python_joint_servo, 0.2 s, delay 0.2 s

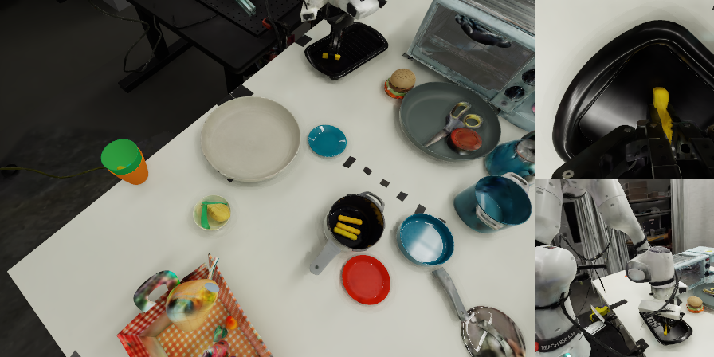R joints 37 25 -35 -151 66 164 -89, 369 -77 22, 0 0 -100, -48 88 0, 11. Camera 699 -755 654, -29 34 -89, 76 65 0
arm.servo_j([0.646, 0.445, -0.616, -2.639, 1.152, 2.870, -1.553])
arm.gripper.move(0.011)

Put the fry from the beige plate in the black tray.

arm.servo_j([0.630, 0.472, -0.611, -2.611, 1.159, 2.863, -1.557])
arm.gripper.move(0.000)
